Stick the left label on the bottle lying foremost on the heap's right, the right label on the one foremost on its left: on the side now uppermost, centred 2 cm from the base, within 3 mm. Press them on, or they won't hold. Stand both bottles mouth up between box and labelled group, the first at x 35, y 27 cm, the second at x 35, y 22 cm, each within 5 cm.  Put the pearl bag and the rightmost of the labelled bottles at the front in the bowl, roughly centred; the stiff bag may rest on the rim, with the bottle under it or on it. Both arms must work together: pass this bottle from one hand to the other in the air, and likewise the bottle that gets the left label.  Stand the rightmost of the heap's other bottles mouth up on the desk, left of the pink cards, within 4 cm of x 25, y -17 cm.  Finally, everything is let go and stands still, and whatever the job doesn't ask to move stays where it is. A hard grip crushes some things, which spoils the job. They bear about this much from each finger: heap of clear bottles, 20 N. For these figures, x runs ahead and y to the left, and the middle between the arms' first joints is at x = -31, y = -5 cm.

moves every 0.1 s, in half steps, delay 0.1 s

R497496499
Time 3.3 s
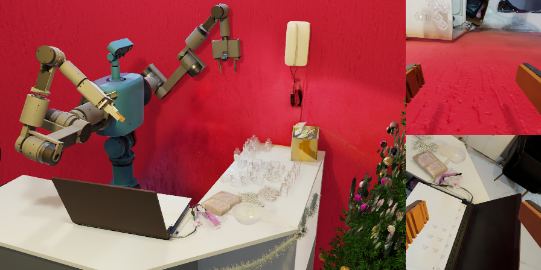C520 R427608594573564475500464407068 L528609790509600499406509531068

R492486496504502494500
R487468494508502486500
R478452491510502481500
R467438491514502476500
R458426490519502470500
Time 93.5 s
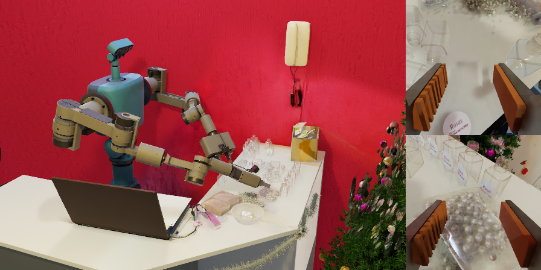C520 R559690636585546524535483408039 L524689672538571440415501447034

L498514546521490516500
L493508528512494510500
L497502510506498504500
hold
hold
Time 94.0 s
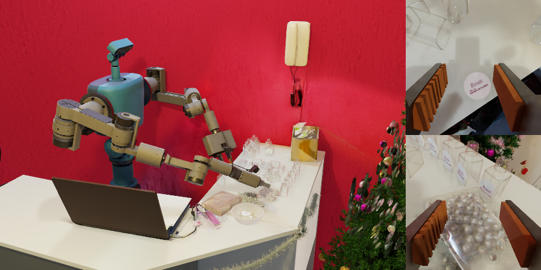C520 R559690636585546524535483408039 L524692681533582454419500442034

hold
hold
L499512496
L495534491
L492540490
L496520495
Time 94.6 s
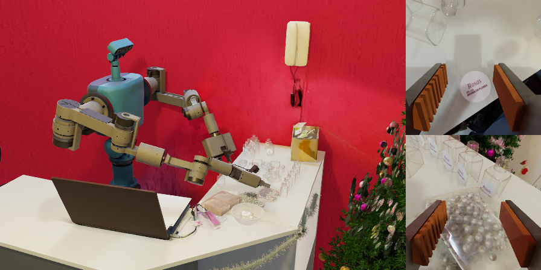C520 R559690636585546524535483408039 L524696680533582454419500441034

L500504500
hold
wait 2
L498502501
L498504501
L499506498
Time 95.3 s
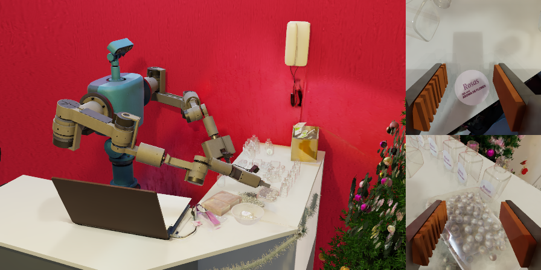C520 R559690636585546524535483408039 L523698680533582454419500441034

L499508498
L500508500
L500508500
L500506500
hold
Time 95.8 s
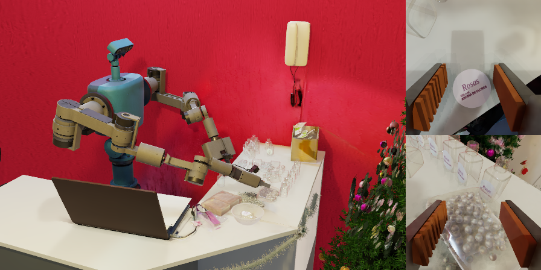C520 R559690636585546524535483408039 L524700679533582454419500441034

L500502500
L499504498
hold
L498502501
L497512499
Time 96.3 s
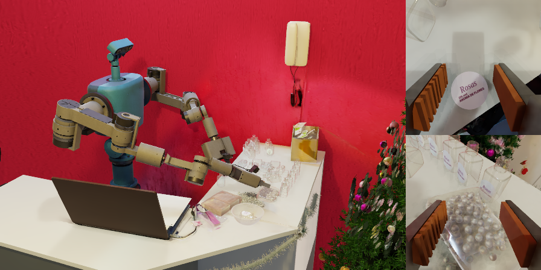C520 R559690636585546524535483408039 L523700679533582454419500442034

L500506500
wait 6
L500500500
hold
L498500501
L499498503
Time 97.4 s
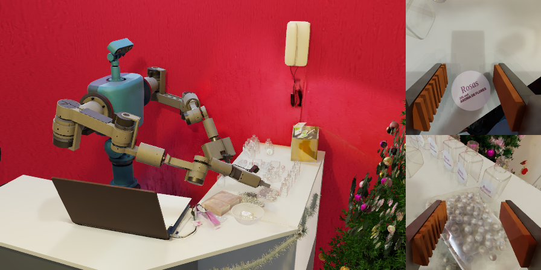C520 R559690636585546524535483408039 L524700679533582454419500442034

hold
hold
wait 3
L500500500500500500495
L500502500500500500495
L500502500500500500494
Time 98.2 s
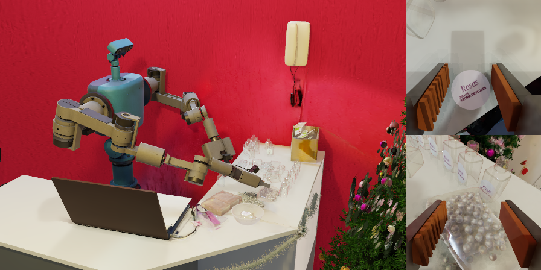C520 R559690636585546524535483408039 L523700679533582454419500442030

L500500500500500500494
L500500500500500500494
L500500500500500500494
L500500500500500500494
L500500500500500500495
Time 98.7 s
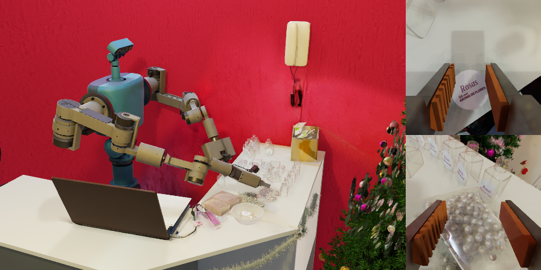C520 R559690636585546524535483408039 L523700679533582454419500442022

L500500500500500500495
L500500500500500500507
L500492500
L500482500
L500446500
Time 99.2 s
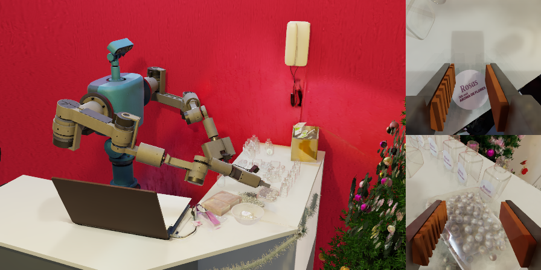C520 R559690636585546524535483408039 L523699679533582454419500442022

L500414500
L502446499
L502484499
hold
hold
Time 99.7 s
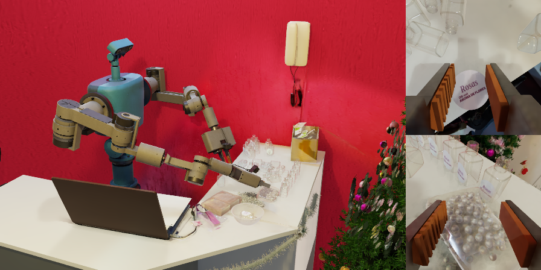C520 R559690636585546524535483408039 L523688679533582454419500441022

hold
L510502509500494500500
L535502538501482502500
L560502572503468501500
L574502592502458499500
L576498598499456498500
L564496587499462496500
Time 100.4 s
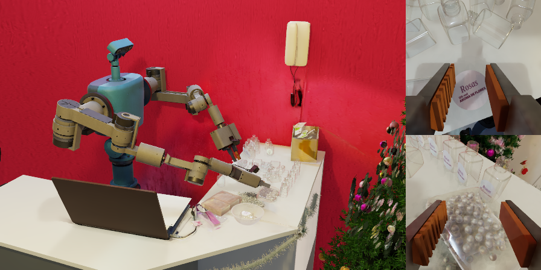C520 R559690636585546524535483408039 L537688695544583464438499422022

L540498556499476498500
L514500520500492500500
L501500504
hold
hold
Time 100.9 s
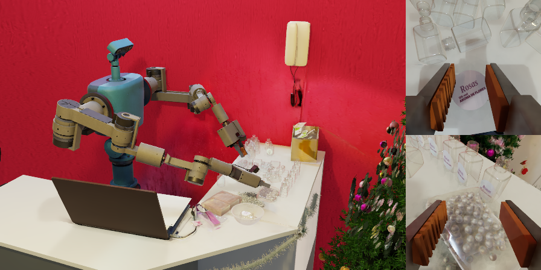C520 R559690636585546524535483408039 L543688705549582471450499414022

hold
L501506497
L502522495
L502526493
L500512496
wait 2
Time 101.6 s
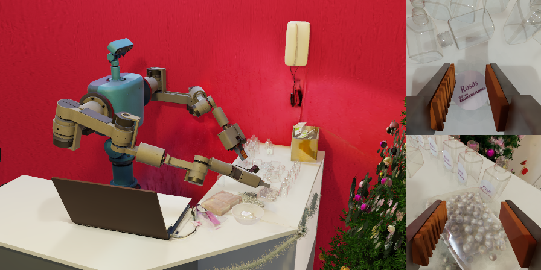C520 R559690636585546524535483408039 L544691704549582471450500413022

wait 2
L498502501
L498504501
L501506502
L500506500
L500506500
L498506501
